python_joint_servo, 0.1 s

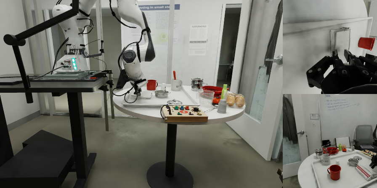R joints -22 49 -4 -124 73 131 -81, 420 -60 54, 15 69 -71, 16 69 70, 27. Camera 414 -1073 293, 2 97 -24, 100 -2 0
arm.servo_j([-0.377, 0.851, -0.064, -2.171, 1.274, 2.290, -1.409])
arm.gripper.move(0.027)

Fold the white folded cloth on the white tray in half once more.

arm.servo_j([-0.378, 0.851, -0.063, -2.171, 1.274, 2.290, -1.411])
